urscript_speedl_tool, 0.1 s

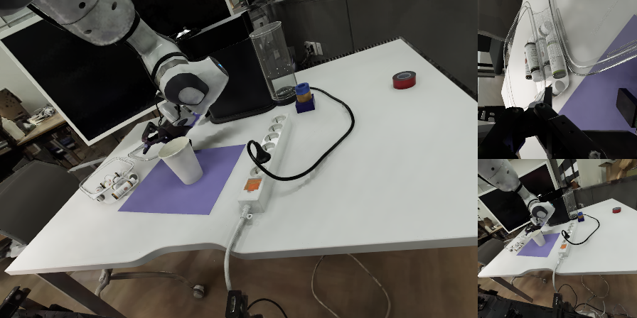R -412 324 665, -87 50 -1, 48 84 25, 70. Camera 376, -22 53 82, 93 38 0

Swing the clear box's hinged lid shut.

speedl(in_tool([0.000, 0.000, 0.000, 0.00, 0.00, 0.00]), a=5)
rq_move(55)
